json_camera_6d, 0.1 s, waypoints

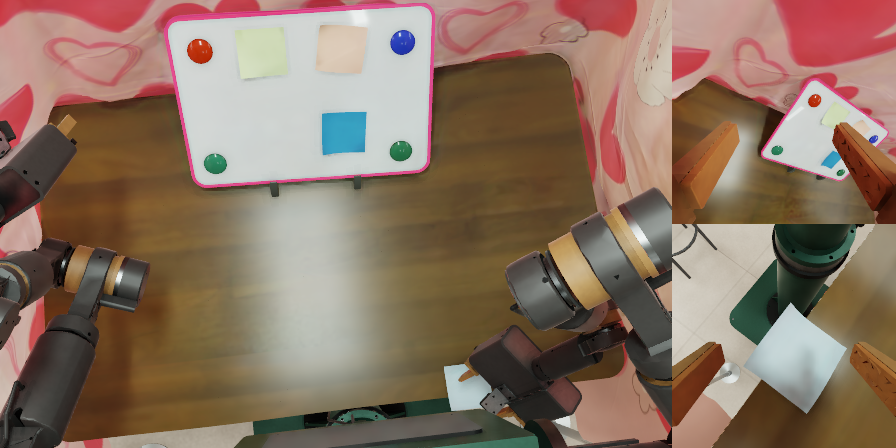R 237 276 1036, -39 46 79, -68 -73 9, 72. L -351 -109 791, 11 -63 77, 82 -38 -43, 53. Camera 1132, 0 -17 -98
{"right": {"position": [0.237, 0.276, 1.036], "rotation": [-0.618, 0.506, -0.602, -0.681, -0.727, 0.088], "gripper": 0.072}, "left": {"position": [-0.351, -0.109, 0.791], "rotation": [-0.567, -0.678, -0.468, 0.816, -0.385, -0.431], "gripper": 0.053}}

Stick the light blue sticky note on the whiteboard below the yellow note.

{"right": {"position": [0.239, 0.284, 1.038], "rotation": [-0.466, 0.634, -0.617, -0.781, -0.622, -0.049], "gripper": 0.072}, "left": {"position": [-0.350, -0.109, 0.791], "rotation": [-0.566, -0.677, -0.470, 0.817, -0.383, -0.432], "gripper": 0.052}}
